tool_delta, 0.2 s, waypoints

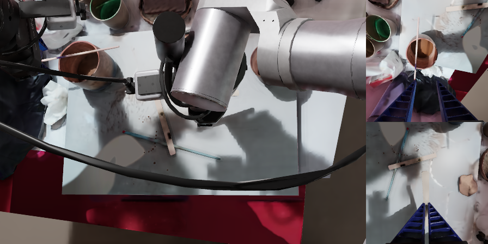R -161 776 195, -31 95 5, -5 -7 100, 7. L -415 696 252, 0 100 0, 22 0 -98, 40. Camera 859, -24 95 18, 97 25 0

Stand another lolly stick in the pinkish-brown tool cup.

R477506475490511532493 L500500499500500500501
